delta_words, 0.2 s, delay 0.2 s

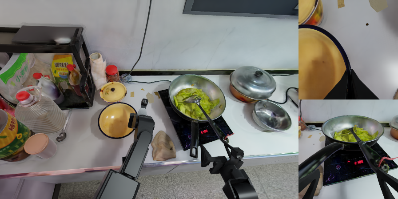R 304 546 160, -8 34 94, 100 0 9, 99. L -11 648 314, -18 84 52, 97 24 -5, 5. Camera 736, 6 82 56, 100 -8 0

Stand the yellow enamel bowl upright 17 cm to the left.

L up 9 away 5 tipaway 1 tipleft 1 close 5
